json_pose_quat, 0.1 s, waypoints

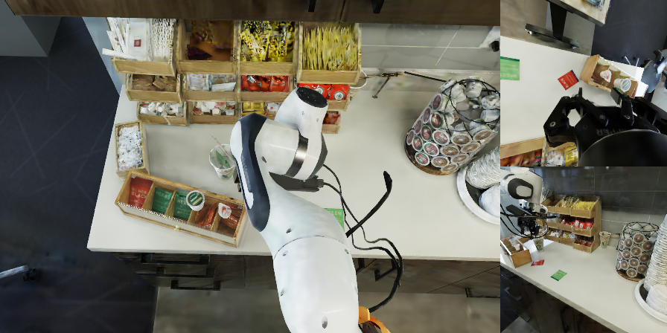R 525 146 191, -20 30 -93, -20 92 34, 71. Camera 126 120 1112, 45 4 -89, 10 -100 1
{"arm": {"position": [0.525, 0.146, 0.191], "rotation": [0.085, 0.114, -0.976, -0.162], "gripper": 0.071}}

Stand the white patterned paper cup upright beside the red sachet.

{"arm": {"position": [0.556, 0.140, 0.177], "rotation": [0.151, -0.079, -0.960, -0.223], "gripper": 0.077}}
